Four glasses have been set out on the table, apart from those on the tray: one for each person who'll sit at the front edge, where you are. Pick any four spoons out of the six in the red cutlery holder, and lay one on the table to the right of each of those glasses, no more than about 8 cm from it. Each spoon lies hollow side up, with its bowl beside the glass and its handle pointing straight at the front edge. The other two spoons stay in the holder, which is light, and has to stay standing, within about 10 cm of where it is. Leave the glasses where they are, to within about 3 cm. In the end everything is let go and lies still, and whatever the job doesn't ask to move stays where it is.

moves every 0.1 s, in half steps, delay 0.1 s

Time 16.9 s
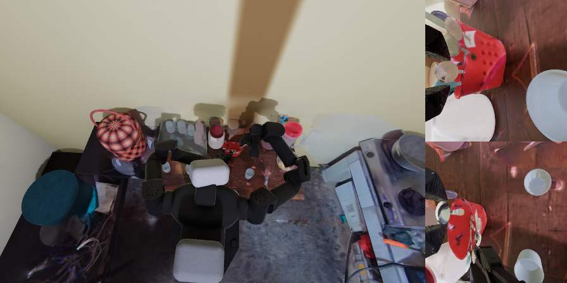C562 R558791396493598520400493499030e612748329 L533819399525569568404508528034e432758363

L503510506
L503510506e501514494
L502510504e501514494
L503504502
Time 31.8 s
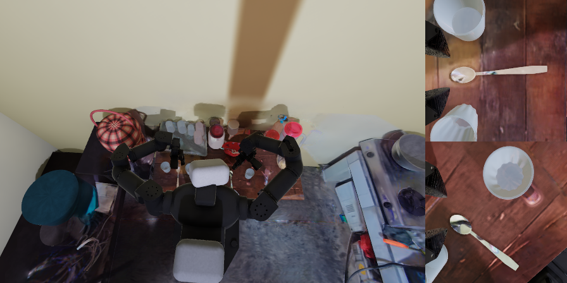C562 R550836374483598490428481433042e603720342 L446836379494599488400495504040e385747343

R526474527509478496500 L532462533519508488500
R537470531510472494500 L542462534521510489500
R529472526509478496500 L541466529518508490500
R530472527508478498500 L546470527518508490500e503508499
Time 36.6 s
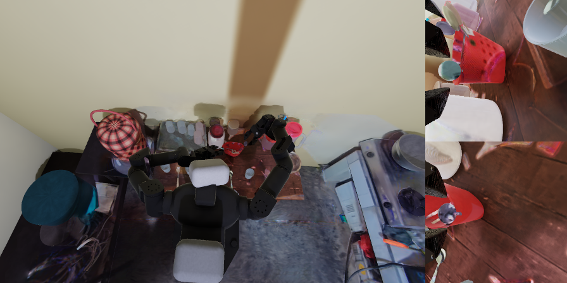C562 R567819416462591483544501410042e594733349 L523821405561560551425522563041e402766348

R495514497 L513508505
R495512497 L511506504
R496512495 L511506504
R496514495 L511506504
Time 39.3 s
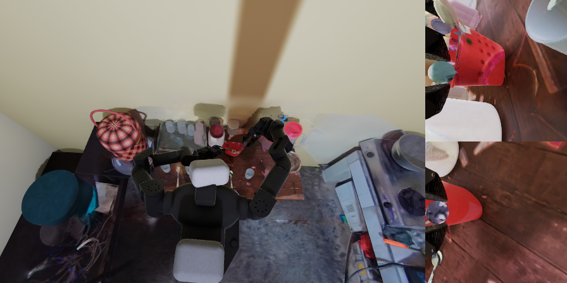C562 R565824415462591483544502410030e593733349 L526824407561560552425523562030e406767349

R508456502 L488464493499500502500
R508434507501514494500 L485444494495496504500
R503432506498528492500 L489438496494496506500
R497426501496528491500 L494424499493496508500
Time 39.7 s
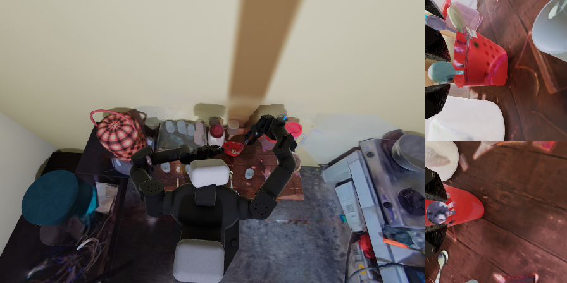C562 R567816415464592485537499407030e596725347 L524818405559564550424523560030e405763351

R495428501497530489500 L491420499490494513500
R496428500500530488500 L499406502489494514500
R497428501500528488500 L503402502488494516500
R496430500500528488500 L504402509487494518500
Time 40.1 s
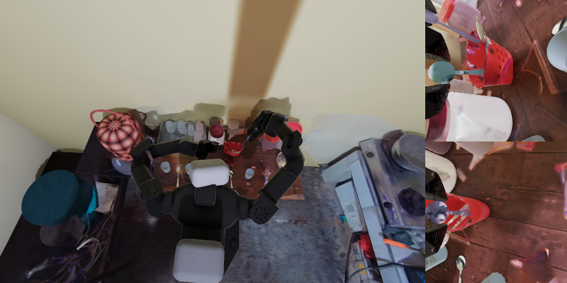C562 R567802416469595490513494401030e600710342 L522803404549575545418520554030e408754357

R495432501502530489500 L504404509486494520500
R493458500501516494500 L506440510494496510500e538466522
R495484501 L507476509e515496506
hold
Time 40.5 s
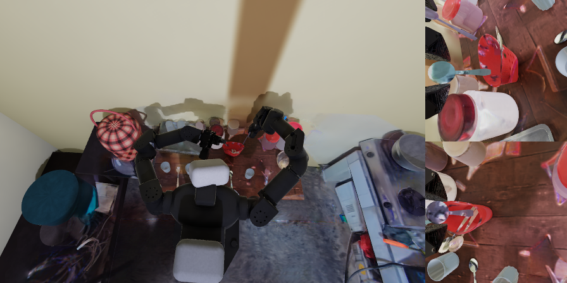C562 R567792416474596495497494400030e599701339 L522788405540582541415516550030e416745363

hold
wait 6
R506506485494514494500 L484506488489500507500
R515514471486526489500 L467512473477498512500
R516516465483528490500 L459514471474496513500
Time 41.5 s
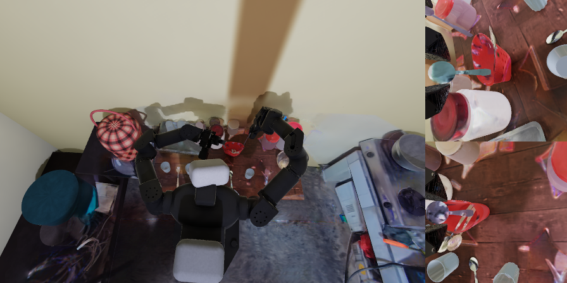C562 R568793414476597494489491401030e598700339 L520789402537586535414517549030e416744364

R519518465484530488500 L456518469473496514500
R522520459485532486500 L450520466473494514500
R520522454484532488500 L450522463473492514500
R523524449486530489500 L450526459474490513500
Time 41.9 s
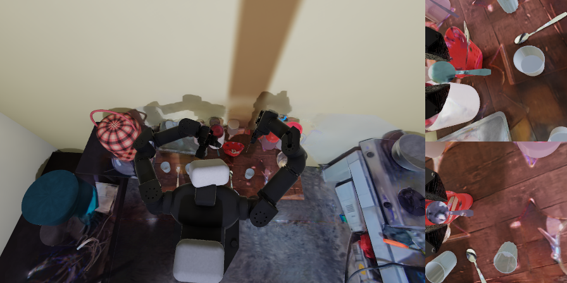C562 R572797405482598487465481408030e596698340 L511793394527595517411517543030e415742364

R526528448487530487500 L452528455474490513500
R514516469491518492500 L469520470484494507500
R516518465492516493500 L474520469487494506500
R521526449490524489500 L466526452481490509500
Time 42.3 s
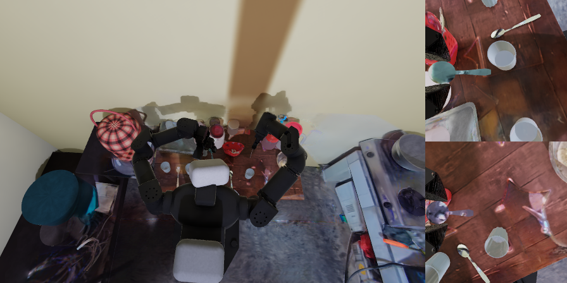C562 R577802396488597481445477419030e596698340 L503797386519598503408517534030e412743362

R517522456490520494500 L472524460483492509500
R515522458492518493500 L474522461484492507500e481488493
R523528446490522489500 L473524451482490508500e476486493
R517526447491520492500 L472524458486490508500
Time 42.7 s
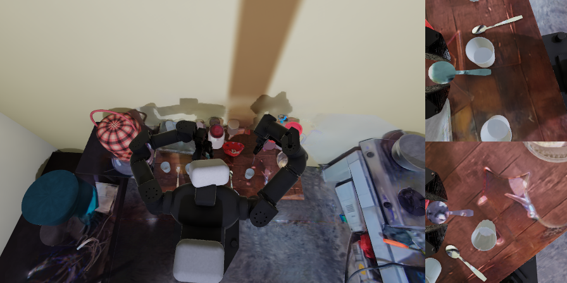C562 R581806387491597477433477429030e597699339 L498801378515599493405516527030e409743361

R517526447491520492500 L475526455486490508500
R519526439489522491500 L477528449483488509500
R518526441492520490500 L478528447483488509500
R517524440492520490500 L480528447484488507500e483496493
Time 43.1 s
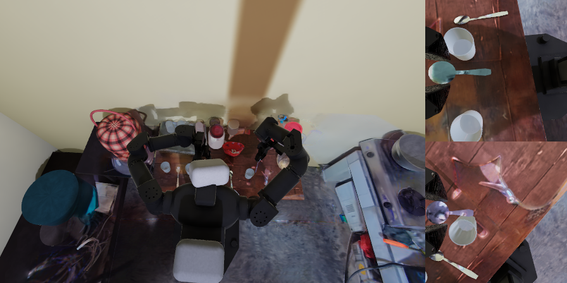C562 R585812375494596472421478442030e600701338 L494806368510598483402513517030e406744359

R517524436490522489500 L481528442483488509500e483494493
R518524438490520489500e503496495 L479526448485488510500
R519522437490522489500e497488498 L482530448485488510500
R525516434489524484500 L481534445483488513500
